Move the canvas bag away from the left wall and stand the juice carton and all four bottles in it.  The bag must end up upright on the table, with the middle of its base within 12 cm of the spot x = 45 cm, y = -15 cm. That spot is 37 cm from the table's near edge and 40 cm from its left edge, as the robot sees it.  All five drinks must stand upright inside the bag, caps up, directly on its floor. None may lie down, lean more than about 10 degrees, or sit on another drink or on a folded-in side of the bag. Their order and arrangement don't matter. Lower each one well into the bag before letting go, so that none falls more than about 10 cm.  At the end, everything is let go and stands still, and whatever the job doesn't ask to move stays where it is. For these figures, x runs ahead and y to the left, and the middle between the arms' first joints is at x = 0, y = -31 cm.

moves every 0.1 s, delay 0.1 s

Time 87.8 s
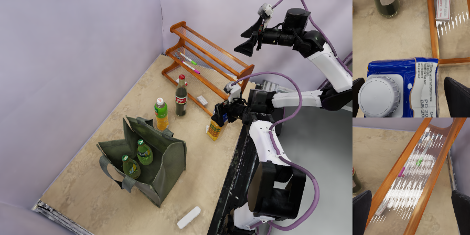C556 R561619431412517545544489589091 L542670373448550569580501559090

hold
hold
hold
L499500499500499500460
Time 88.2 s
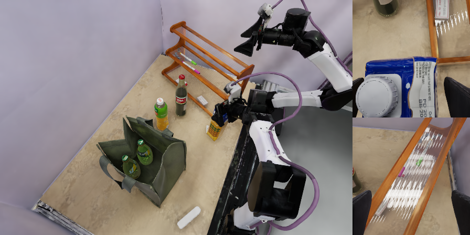C556 R561619431412517545544489589091 L543670373449550570581501559090

L499500499500499500460
L499500499500500500460
L500500500500500500460
L500500500500500500460
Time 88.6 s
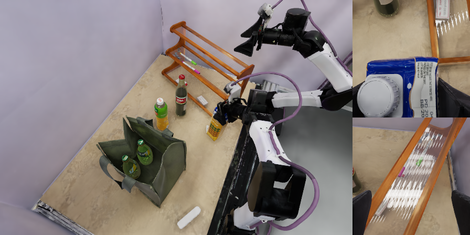C556 R561619431412517545544489589091 L542670373448550569581501559066

L500500500500500500460
L500500500500500500460
L495484506505500503490
L490468512509500507490
L488449512512500509490
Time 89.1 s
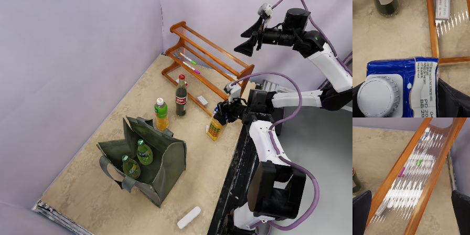C556 R561619431412517545544489589091 L542670373449550569581502559065

L485430512514499510490
L481412503515498509490
L481412503515497509490
L482414505518495507490
